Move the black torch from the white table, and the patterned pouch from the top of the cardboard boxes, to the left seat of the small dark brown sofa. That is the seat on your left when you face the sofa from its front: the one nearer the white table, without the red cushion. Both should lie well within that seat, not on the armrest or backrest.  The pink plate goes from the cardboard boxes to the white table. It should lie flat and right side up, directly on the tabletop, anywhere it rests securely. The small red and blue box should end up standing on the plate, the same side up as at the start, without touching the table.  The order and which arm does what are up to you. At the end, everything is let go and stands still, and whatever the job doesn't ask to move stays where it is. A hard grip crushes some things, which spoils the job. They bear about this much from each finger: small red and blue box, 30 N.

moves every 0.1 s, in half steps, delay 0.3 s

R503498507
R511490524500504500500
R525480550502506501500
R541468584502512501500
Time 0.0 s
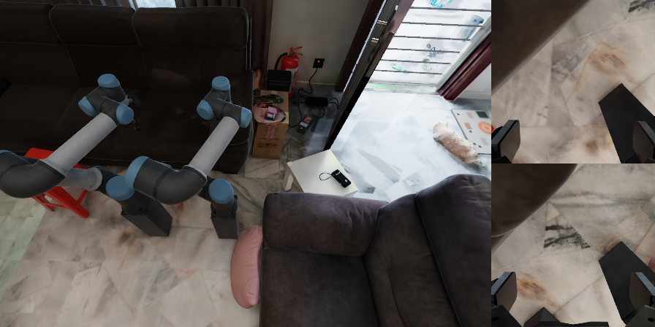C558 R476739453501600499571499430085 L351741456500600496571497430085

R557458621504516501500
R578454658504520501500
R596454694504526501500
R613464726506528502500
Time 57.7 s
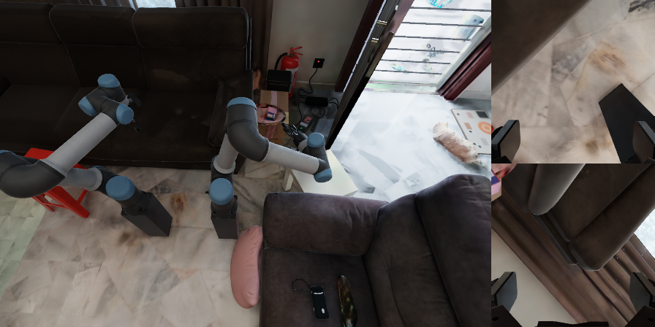C558 R559746471458506590432432472085 L351741456500600496571497430085

R467632617460542572500
R458642597455538566500
R450648577452532559500
R445646559450528551500
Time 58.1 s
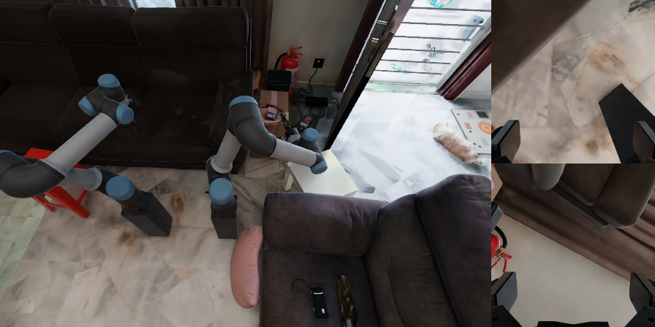C558 R557754490477500597456411489085 L351741456500600496571497430085

R441640543452524545500
R441628528454518537500
R446612517461514530500
R453592510468510524500
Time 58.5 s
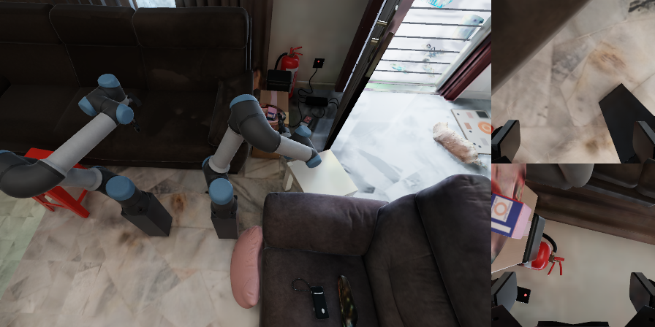C558 R553770501489514598479403512085 L351741456500600496571497430085

R463568505475506517500
R475546502483504511500
R483528501490502508500
R488518500495502504500
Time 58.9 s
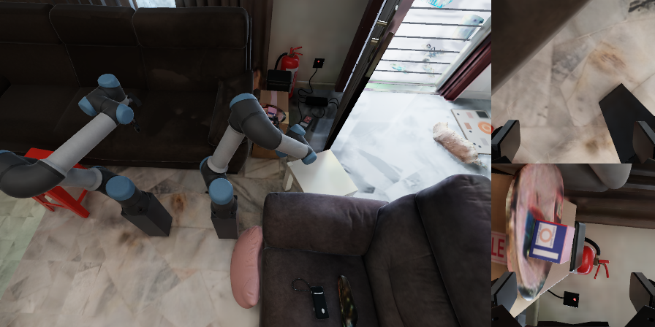C558 R547783504493529596493404528085 L351741456500600496571497430085

R491512499
R494508498
R494506498
R496504499
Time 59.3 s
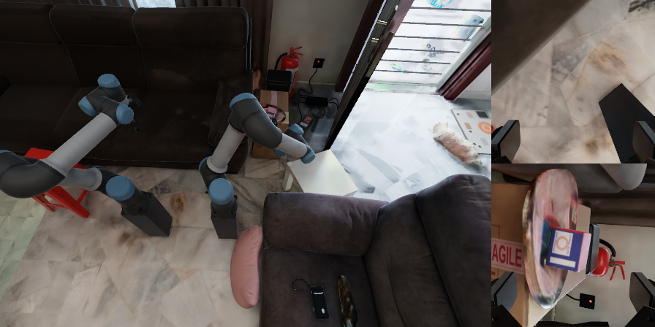C558 R545787504494533594497406533085 L351741456500600496571497430085

hold
hold
hold
hold
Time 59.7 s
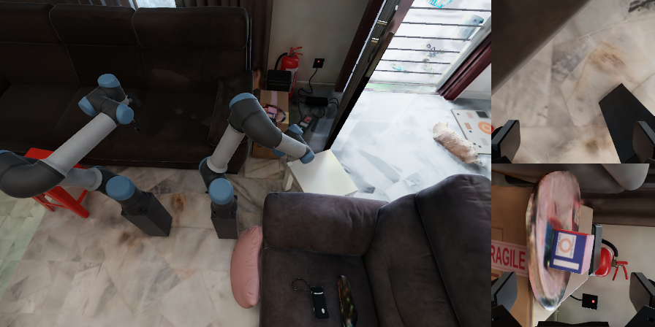C558 R544788504494534594498406534085 L351741456500600496571497430085

hold
R503502502
R505510510503500499500
R510524521506502499500
R515540536508502498500
R519554551514504497500
R522564562517504497500
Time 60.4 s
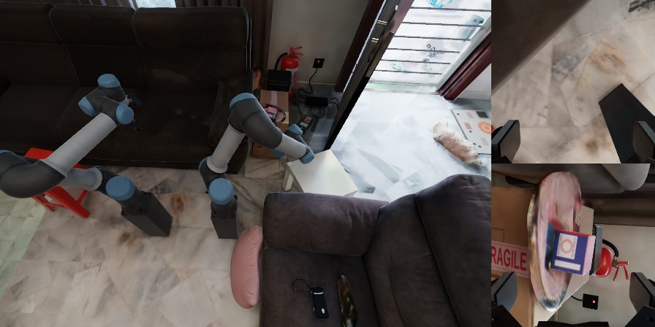C558 R544788504494534594498406534085 L351741456500600496571497430085

R521570571520504499500
R518572579524504499500
R513570583526504500500
R508564584528502501500
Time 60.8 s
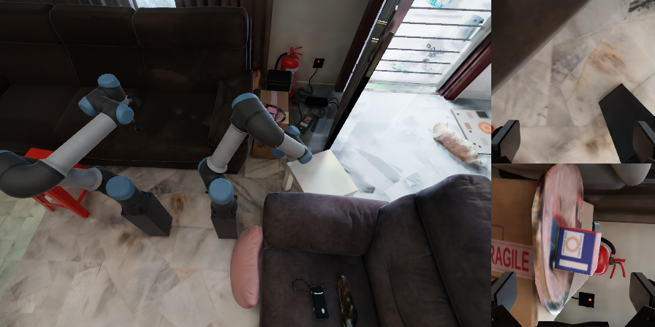C558 R546795510495529596498404529085 L351741456500600496571497430085

R501556579528502501500
R496548572528500501500
R493538562525498502500
R492530552522498503500
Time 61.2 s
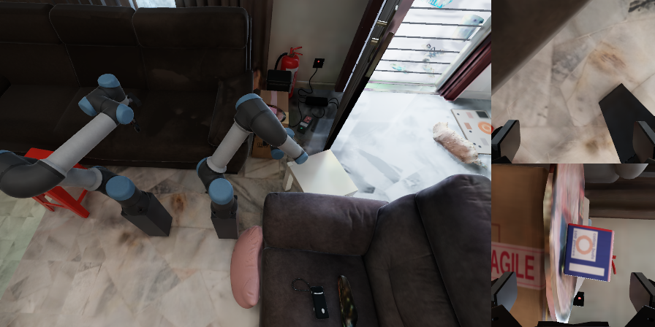C558 R547803519497519598498402519085 L351741456500600496571497430085

R492520538517498504500
R495512526511498502500
R497506515506500502500
R499502509
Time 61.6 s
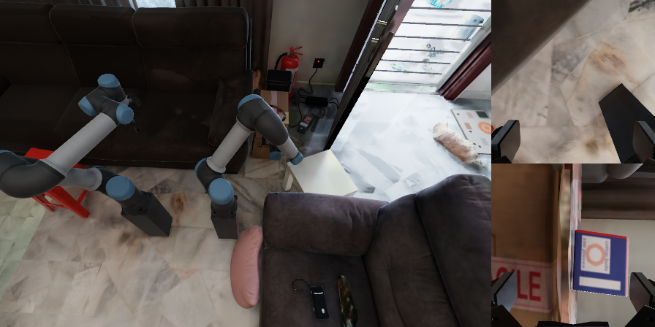C558 R546809527496509600499400509085 L351741456500600496571497430085

R501500506
hold
hold
hold
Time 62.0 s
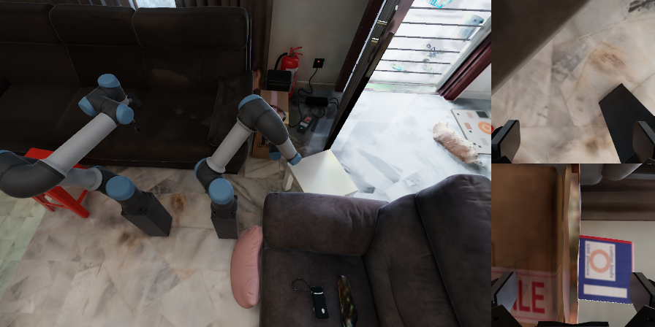C558 R546810529496505600500400505085 L351741456500600496571497430085

hold
hold
R501500498501500498460
R501500498500500500460
R501500498500500500460
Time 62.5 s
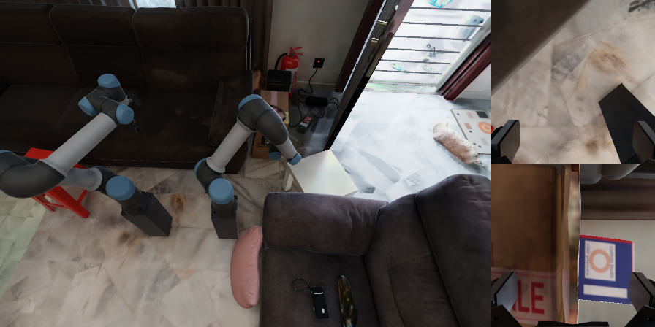C558 R546810529496505600500400505085 L351741456500600496571497430085

hold
R500500500500500500460
R500500500500500500460
R500500500500500500460
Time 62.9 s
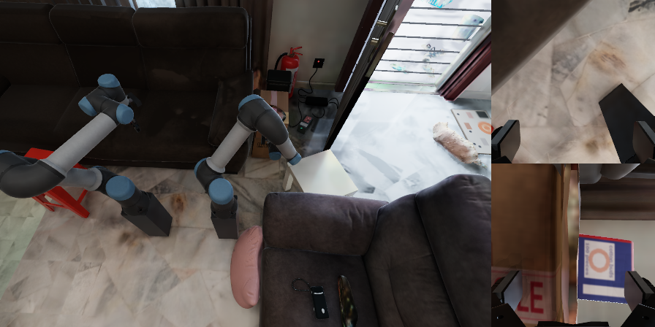C558 R546810529496505600500400505070 L351741456500600496571497430085

R500500500500500500460
R500500500500500500460
R500500500500498500469
R500500500500498500483
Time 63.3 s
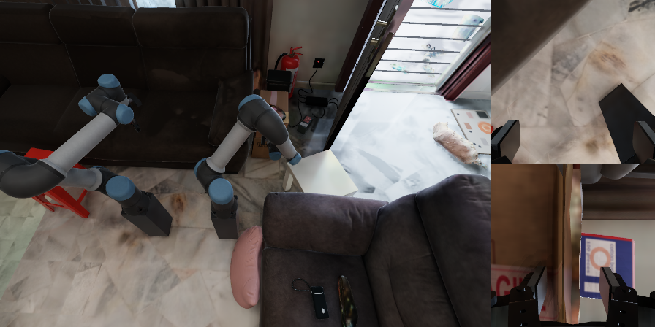C558 R546810529496505600500400505036 L351741456500600496571497430085

R500500500500500500488
R500500500500500500488
R500500500500500500488
hold
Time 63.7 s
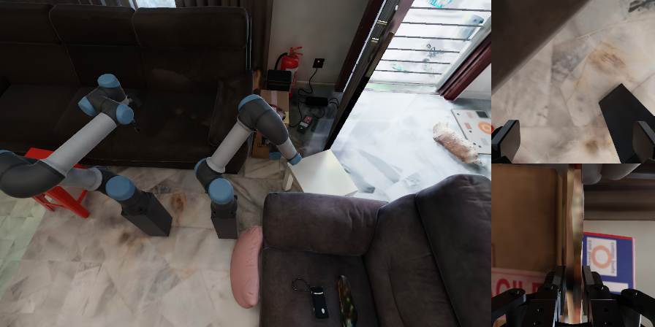C558 R546810529496505600500400505012 L351741456500600496571497430085

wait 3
R504460493
R508420488
R527388473501516498490
R545368460504532498490
R560360448504548498490
R570358440504558498490
R576356435506562499490
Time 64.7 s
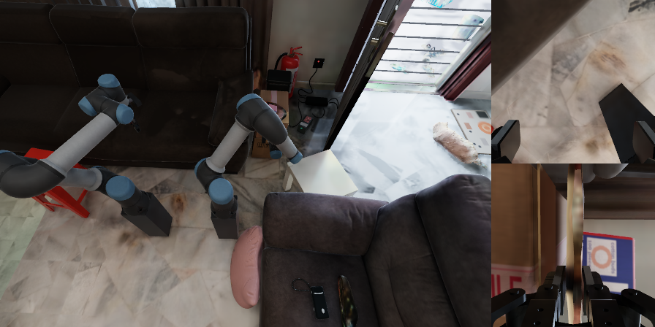C558 R547803528497505600500400505012 L351741456500600496571497430085

R578356432506566499490
R559390446506550499490
R540424461503534499490
R520456477503520499490
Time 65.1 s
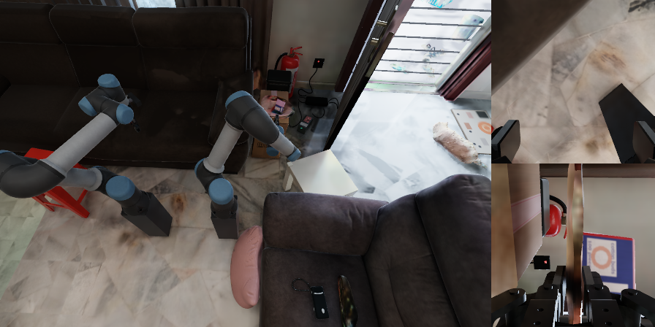C558 R555786522519504598500400504012 L351741456500600496571497430085

R508476488500510500490
R503488495
R499492497
R498496499
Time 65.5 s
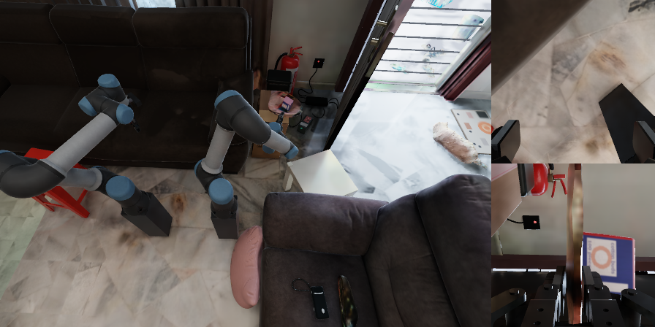C558 R562776517535502594500400502012 L351741456500600496571497430085

hold
hold
hold
hold
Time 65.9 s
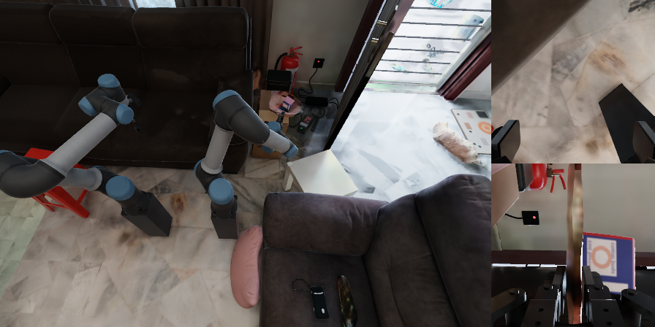C558 R562775516537502593500400502012 L351741456500600496571497430085

hold
R503504499
R514514493500506500490
R531530482500516500490
R550550468500528500490
R569570449500540500490
R584588430500552500490
R592602407501562503490
R594614385501570503490
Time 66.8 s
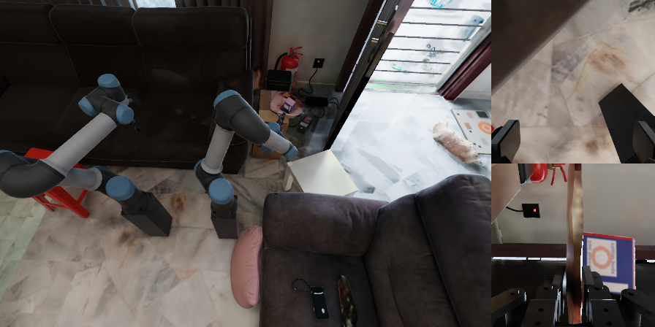C558 R564777514542502591500400502012 L351741456500600496571497430085

R591622361501578503490
R584628338501582503490
R571628317499586502490
R555626299499588502490
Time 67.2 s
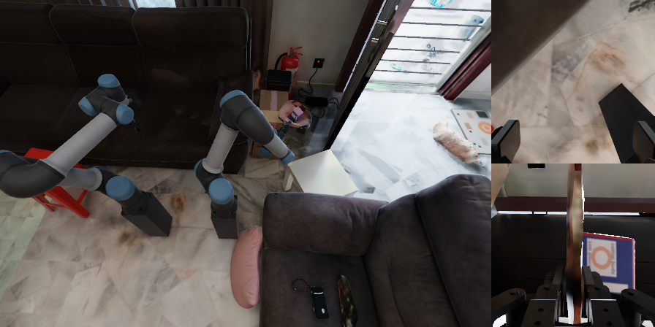C558 R575788505562502578500400502012 L351741456500600496571497430085

R534622286500588500490
R516614279500588500490
R497606278500584500490
R479596283502580501490
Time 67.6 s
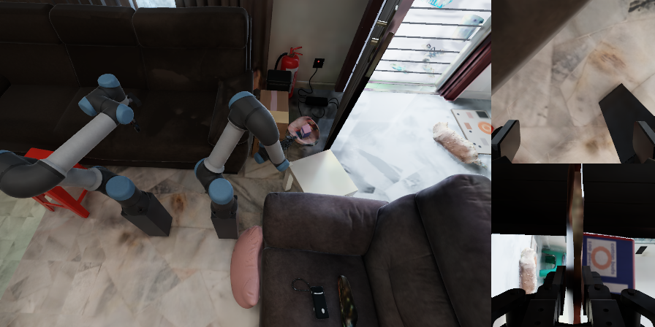C558 R584803484585502552502400502012 L351741456500600496571497430085

R467584295502574501490
R458572312502566501490
R456560337500558500490
R458548367500548500490
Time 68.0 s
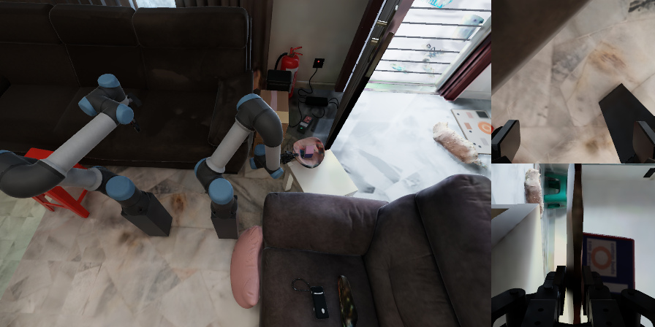C558 R586816459598502519502400501012 L351741456500600496571497430085

R465534403500534500490
R477524437500522500490
R485514464500512500490
R491510480500506500490
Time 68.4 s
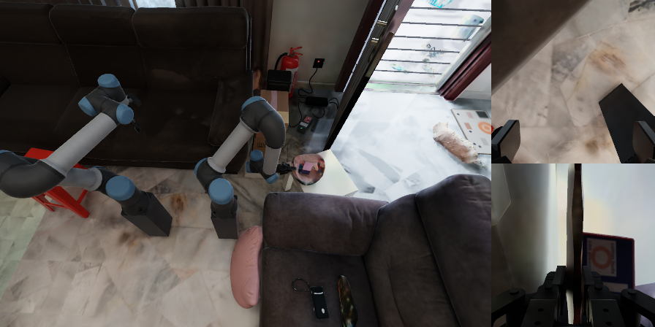C558 R581823439600502495502400500012 L351741456500600496571497430085

R495506490
R497504493
R499504494
R499504497
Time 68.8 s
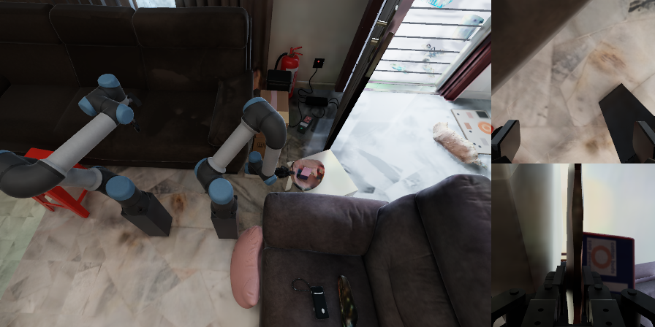C558 R579825433599502488502400500012 L351741456500600496571497430085

R499504497
hold
hold
hold
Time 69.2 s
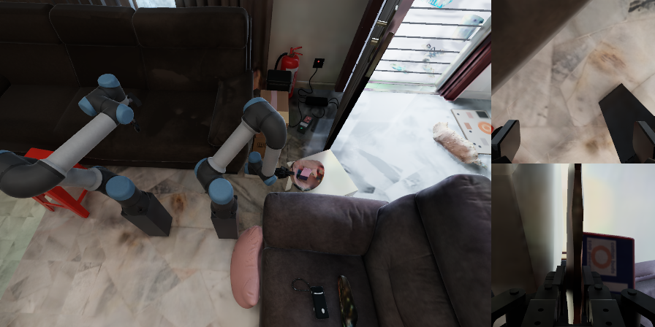C558 R578825433599502488502400500012 L351741456500600496571497430085

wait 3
R502502501
R502504501
R502506501
R502508501
R502508501
R502508501
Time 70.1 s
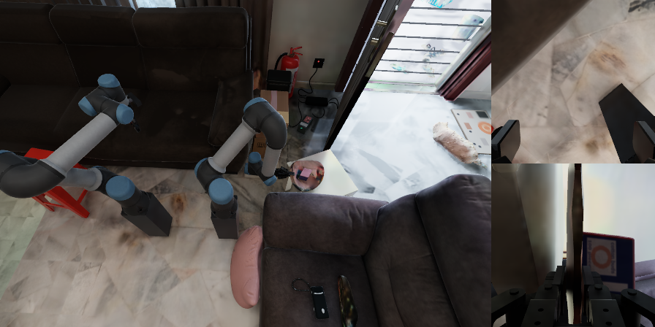C558 R578826432599502487502400500012 L351741456500600496571497430085

R501508503
R501508503
R501508503
R501508503
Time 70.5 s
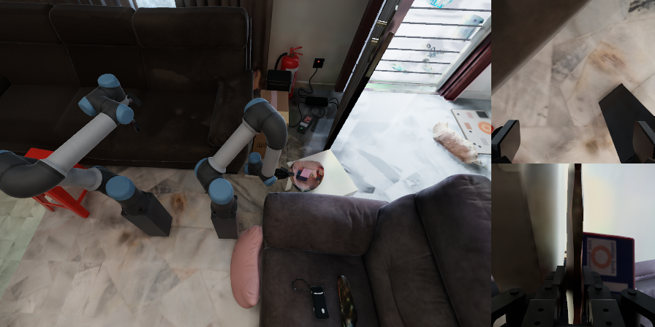C558 R578827432599502487502400500012 L351741456500600496571497430085

R501508503
R501508503
R501508503
R501508503
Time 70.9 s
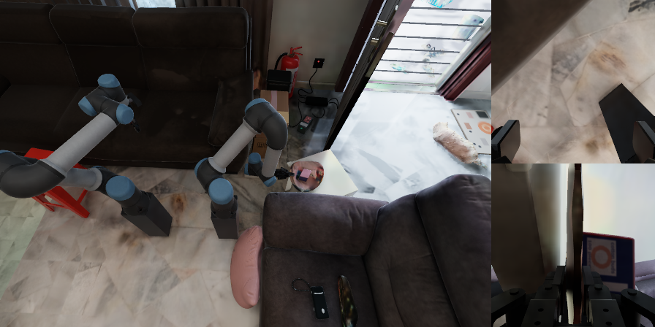C558 R578828432599502487502400500012 L351741456500600496571497430085

R501508503
R501508503
R501508503
R501508503
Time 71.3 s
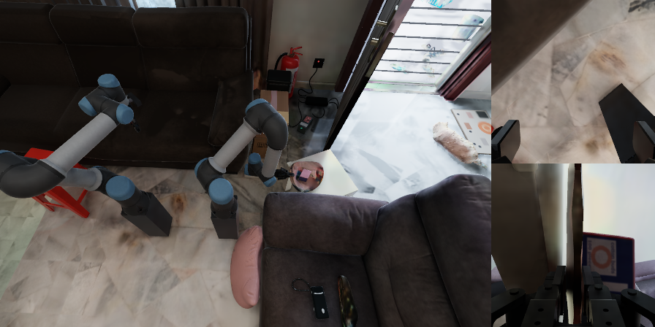C558 R578829432599502487502400500012 L351741456500600496571497430085

R501508503
R501508503
R501508503
R501508503
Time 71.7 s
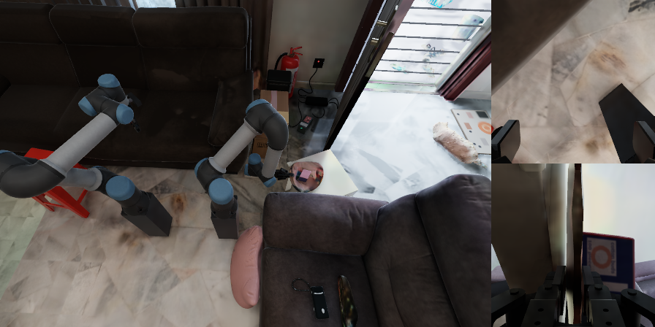C558 R578830432599502487502400500012 L351741456500600496571497430085

R501508503
R501508503
R501508503
R501508503
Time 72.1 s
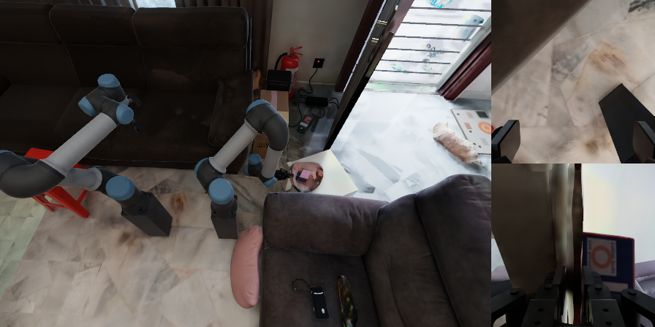C558 R578831432599502487502400500012 L351741456500600496571497430085

R501508503
R501508503
R501508503
R501508503
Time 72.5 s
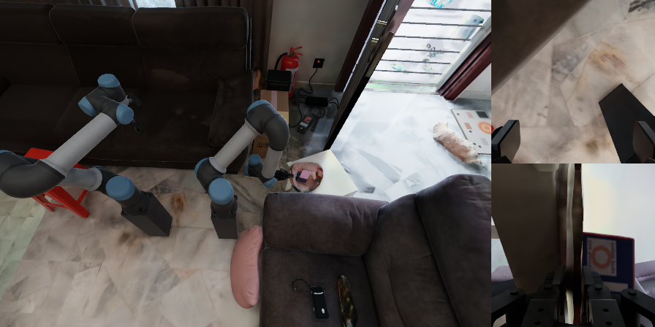C558 R578832432599502487502400500012 L351741456500600496571497430085

R501508503
R501508503
R500500500
hold
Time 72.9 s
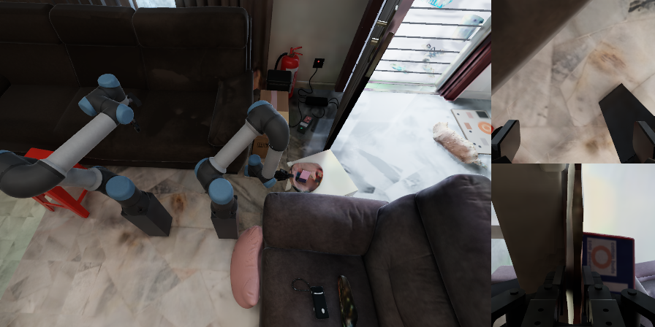C558 R578832432599502487502400500012 L351741456500600496571497430085

hold
hold
R500498500500500500519
R500498500500500500519
R500498500500500500519
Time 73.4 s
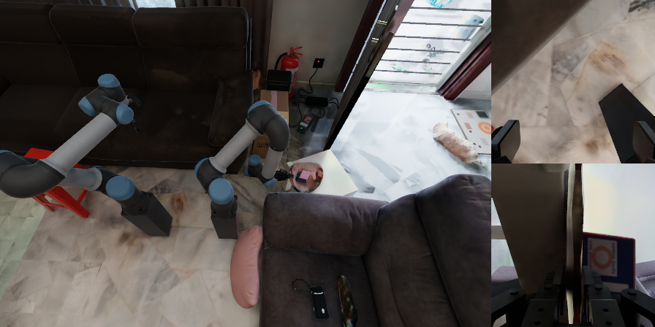C558 R578833432599502487502400500012 L351741456500600496571497430085

R500498500500500500519
R500498500500500500516
hold
hold
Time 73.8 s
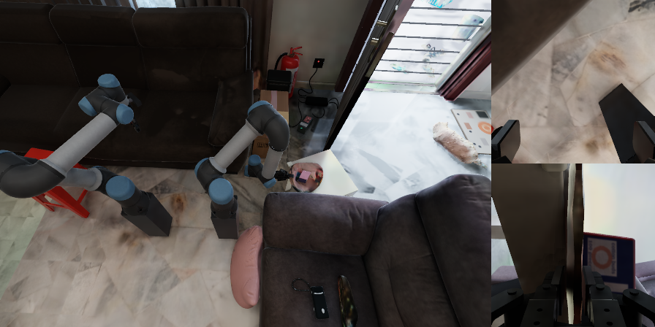C558 R578833432599502487502400500021 L351741456500600496571497430085

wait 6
R489500502499500504500
R476500504502500508500
R465500506501500513500
R457500508502500516500
R452500507502500518500
